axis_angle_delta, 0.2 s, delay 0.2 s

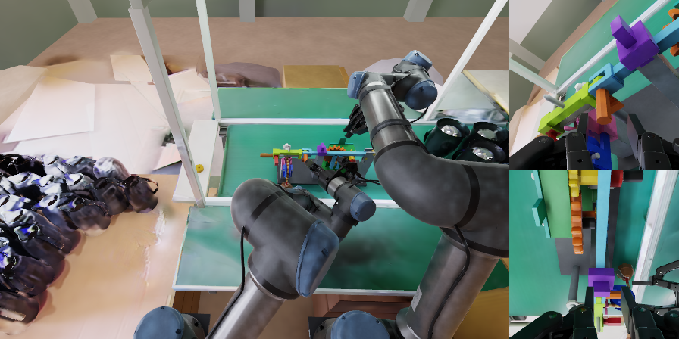R 650 -328 275, 0 43 -90, -100 -1 0, 26. L 578 -198 167, 87 33 -35, -2 -70 -71, 37. Camera -85 -1 914, 65 2 -76, 3 -100 -1

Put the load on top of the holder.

right position: 0.0 0.0 0.0
left position: -0.6 -0.2 0.6; rotation: -0.75 -0.59 -0.30 0.2; gripper: 3.7
